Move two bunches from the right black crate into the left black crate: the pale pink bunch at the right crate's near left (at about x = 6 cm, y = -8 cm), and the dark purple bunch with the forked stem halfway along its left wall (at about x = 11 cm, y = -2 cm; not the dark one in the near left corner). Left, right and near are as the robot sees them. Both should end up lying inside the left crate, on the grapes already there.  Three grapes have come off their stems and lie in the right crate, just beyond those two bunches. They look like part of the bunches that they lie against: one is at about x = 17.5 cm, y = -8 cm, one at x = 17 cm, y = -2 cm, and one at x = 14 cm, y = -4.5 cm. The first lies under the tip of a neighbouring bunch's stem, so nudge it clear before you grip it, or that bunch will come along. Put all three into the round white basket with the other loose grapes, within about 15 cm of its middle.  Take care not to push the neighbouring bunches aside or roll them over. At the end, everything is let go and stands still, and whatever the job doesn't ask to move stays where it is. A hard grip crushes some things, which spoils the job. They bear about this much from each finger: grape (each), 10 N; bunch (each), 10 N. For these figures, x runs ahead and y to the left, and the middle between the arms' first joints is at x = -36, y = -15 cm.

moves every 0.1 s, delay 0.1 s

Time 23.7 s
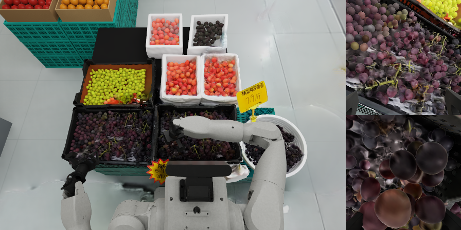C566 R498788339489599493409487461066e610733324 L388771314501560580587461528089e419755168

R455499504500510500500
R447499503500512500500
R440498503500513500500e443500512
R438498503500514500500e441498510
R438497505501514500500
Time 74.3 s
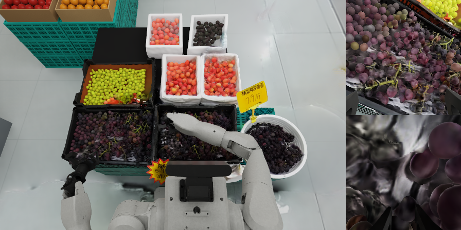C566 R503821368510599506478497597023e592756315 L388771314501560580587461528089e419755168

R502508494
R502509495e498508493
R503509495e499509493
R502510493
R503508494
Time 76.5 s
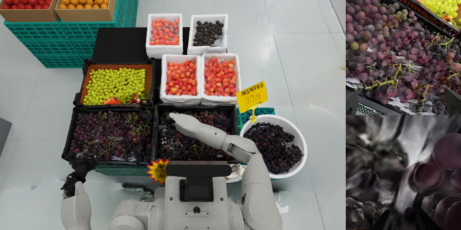C566 R501824367503600503477498597023e592761311 L388771314501560580587461528089e419755168

R502502497
R501501497
R501501499
hold
hold
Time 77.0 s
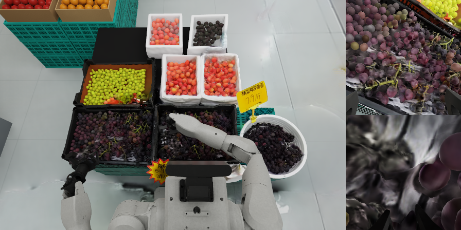C566 R502824366503600502477499597023e593761310 L388771314501560580587461528089e419755168

hold
R500499501500500500495
R500500501500500500495
R500500501500500500495
R500499502500500500495
R500499502500500500495
R500499502500500500495
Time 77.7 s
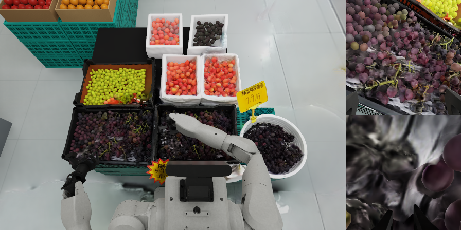C566 R502825366503600501477500597019e593761310 L388771314501560580587461528089e419755168

R500499502501500500509
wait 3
R499498500
R498496500
R497491500
R497488499
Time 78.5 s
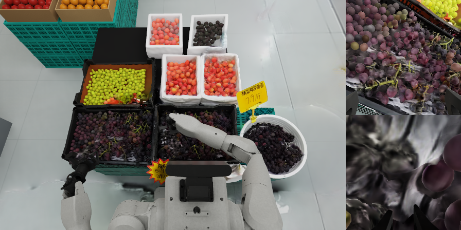C566 R502824366503600501477500597019e593761311 L388771314501560580587461528089e419755168

R495478499500498501500
R495471501500496501500
R496465503501492500500
R496461504502488500500
R497462504501486501500
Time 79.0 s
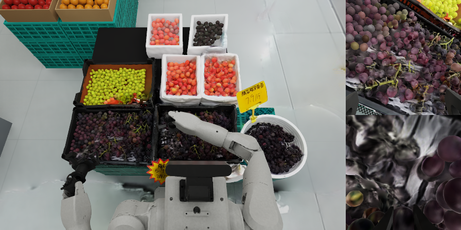C566 R501814365504600500470501595019e594756315 L388771314501560580587461528089e419755168

R498465503501486501500
R499475502501490500500
R499483501501494500500e505481512
R498492500500497501500e504486509
R499494501
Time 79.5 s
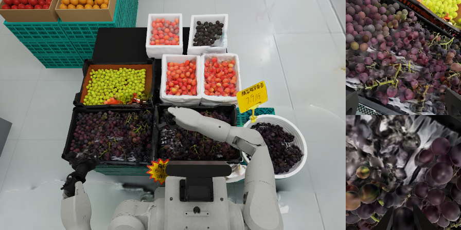C566 R500802365504600500454501589019e597748320 L388771314501560580587461528089e419755168

R499494504
R499498500
R498499499
R498498499
R498498500
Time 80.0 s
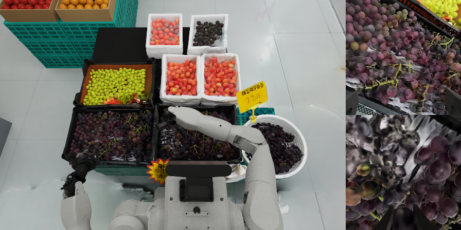C566 R501801366503600501454501589019e597746321 L388771314501560580587461528089e419755168

hold
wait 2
R504497499
R509494498500499500500
R520490497500497500500
R530486497500497500500e531479503
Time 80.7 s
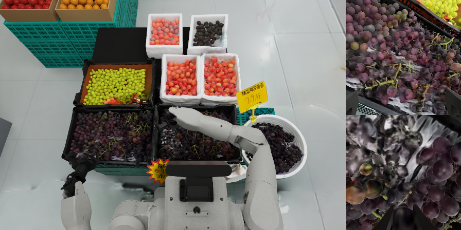C566 R502800364502600502452500588019e601745320 L388771314501560580587461528089e419755168

R544483496500496500500e545474500
R556480500501495499500
R566484500501494500500
R571492495500494500500
R576498492499493500500e566476471
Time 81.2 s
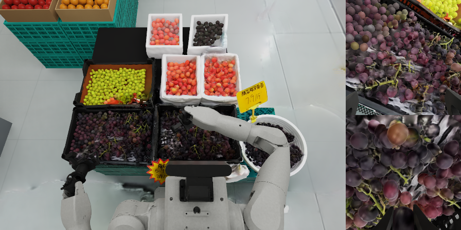C566 R524792362502600502443499582019e621737317 L388771314501560580587461528089e419755168

R582500490499492500500e568473465
R589500490499492499500e569472457
R595496492500491500500e570471450
R601496492500491500500e570470442
R606497488499490500500e568469436
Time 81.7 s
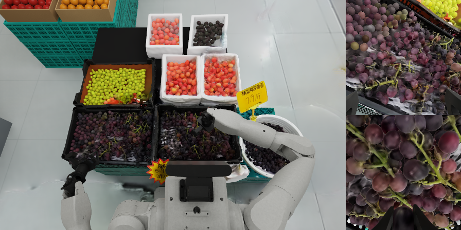C566 R552793358502600501434500575019e644729303 L388771314501560580587461528089e419755168

R611498486499490500500e566468429
R616498485499489500500e563466424
R620498483499489500500e558466421
R623499481499489500500e554464418
R625503476499489500500e549463416
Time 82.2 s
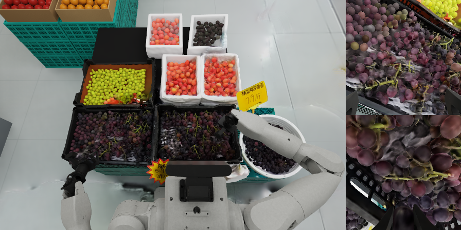C566 R583792356501600502425500566019e662720284 L388771314501560580587461528089e419755168

R626507473499489500500e543463416
R625513466499490500500e538463416
R625518461498492499500e532463419
R623524456498494499500e526464423
R619528452498495499500e521465429
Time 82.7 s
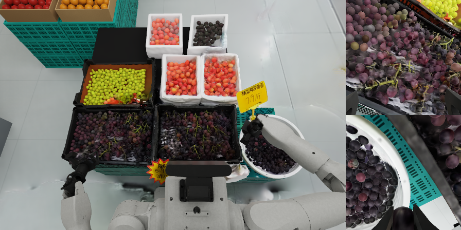C566 R616796348499600502418498557019e674710261 L388771314501560580587461528089e419755168

R608534452498496498500e515470441
R596537456497497498500e509477455
R574542463497499498500e504489474
R550542476
R522544489
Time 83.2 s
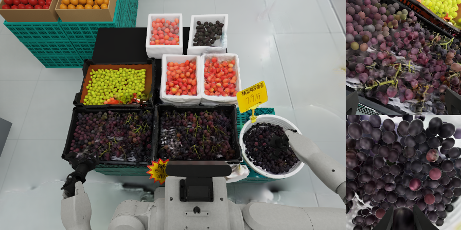C566 R658811331501600501415501552019e679701241 L388771314501560580587461528089e419755168

R514546496
R511546498
R509544498
R506537497
R504531499
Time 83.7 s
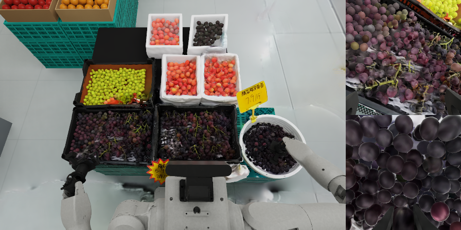C566 R664832329500600501414500552019e677708246 L388771314501560580587461528089e419755168

R502522500
R502516501
R500509501
R501506501
R501503500500500499514
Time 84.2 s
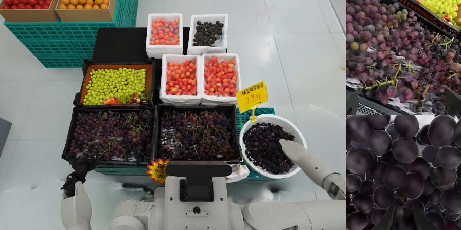C566 R664841329500600501414499552019e676713249 L388771314501560580587461528089e419755168

R502502500500500499511
R502502499500500499505
R502501499
R502501499
hold
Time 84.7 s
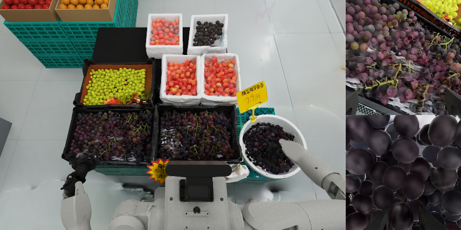C566 R664841329500600501414500552030e676713249 L388771314501560580587461528089e419755168

hold
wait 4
R500496500
R500493500
R499483501
R497475501
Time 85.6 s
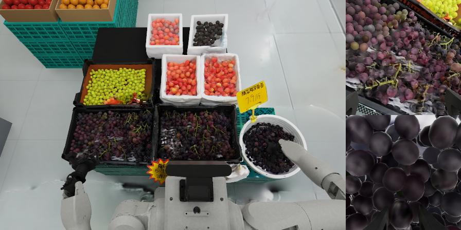C566 R664841329501600500414500551030e676712249 L388771314501560580587461528089e419755168

R497462502500500501530
R498453504500500500530
R494449504501500501517
R492448503
R492455500
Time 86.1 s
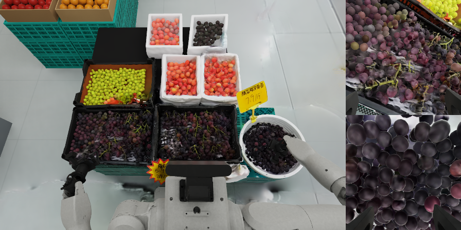C566 R661822329500600500414500551059e678704243 L388771314501560580587461528089e419755168

R494461500
R496472500
R496481500
R498490500
R498495500
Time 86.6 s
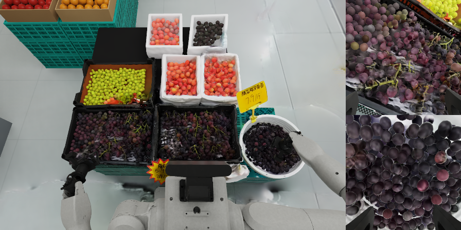C566 R660808329500600500414500552059e679698238 L388771314501560580587461528089e419755168

R498497501
R498498501
R498498501
R498498501
R498498501
R499498501
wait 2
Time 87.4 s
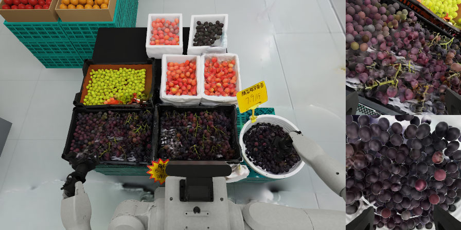C566 R659807329500600500414500551059e679698237 L388771314501560580587461528089e419755168

hold
hold
hold
hold
hold
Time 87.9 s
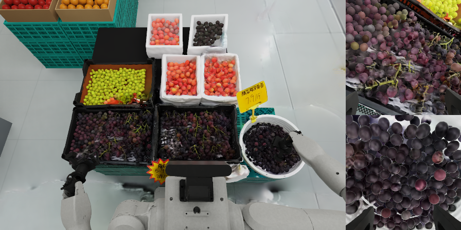C566 R659807329500600500414500551059e679698237 L388771314501560580587461528089e419755168

hold
hold
hold
hold
hold
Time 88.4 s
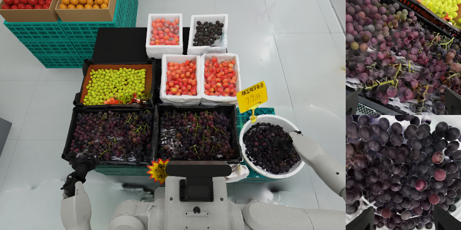C566 R659807329500600500414500551059e679698237 L388771314501560580587461528089e419755168

done
